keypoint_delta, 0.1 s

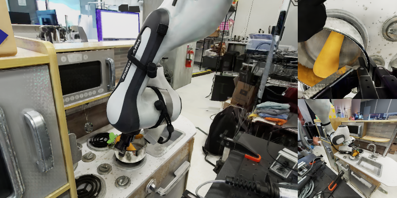R -74 415 525, -23 96 16, -35 7 -94, 7. Camera 552, 2 37 93, 100 -4 0

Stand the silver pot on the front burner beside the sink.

R498504502497500494502499507
